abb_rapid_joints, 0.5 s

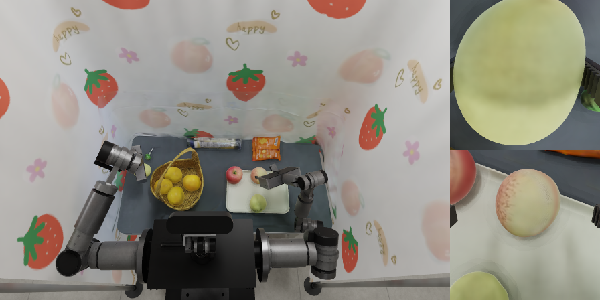R joints 126 -80 -84 -121 31 127 -3, 380 -268 128, 46 27 -85, 36 -93 -10, 91. L joints 158 -114 -66 -93 -56 -21 113, 438 343 42, 18 19 -97, 95 24 22, 70. Camera -94 -43 1296, 46 -3 -89, -2 -100 2
T_ROB_R: MoveAbsJ [126.1,-80.0,-84.4,-120.9,31.4,127.2,-3.5], vmax, fine, tool0;
T_ROB_R: g_MoveTo 90.9;
T_ROB_L: MoveAbsJ [158.4,-113.5,-66.4,-93.3,-56.5,-21.1,113.1], vmax, fine, tool0;
T_ROB_L: g_MoveTo 70.1;

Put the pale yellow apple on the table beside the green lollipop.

T_ROB_R: MoveAbsJ [121.9,-79.5,-85.5,-119.5,30.5,121.4,-4.7], vmax, fine, tool0;
T_ROB_R: g_MoveTo 92.0;
T_ROB_L: MoveAbsJ [158.3,-113.3,-66.7,-93.4,-56.5,-20.8,113.9], vmax, fine, tool0;
T_ROB_L: g_MoveTo 92.0;
